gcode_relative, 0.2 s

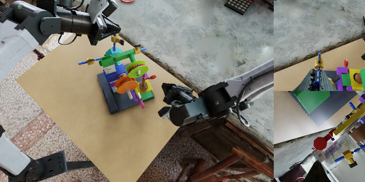R 131 -153 110, 82 28 -49, 12 76 64, 0. L 298 -34 285, 5 -82 -56, -100 -8 3, 8. Camera -83 15 709, 36 -10 -93, -32 -95 -2

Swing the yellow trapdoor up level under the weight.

T1 G91 G1 X3.4 Y0.3 Z-1.4 A-0.2 B0.0 C-0.2 S0.0
T2 G91 G1 X-0.3 Y10.1 Z0.9 A0.0 B0.0 C0.0 S4.7
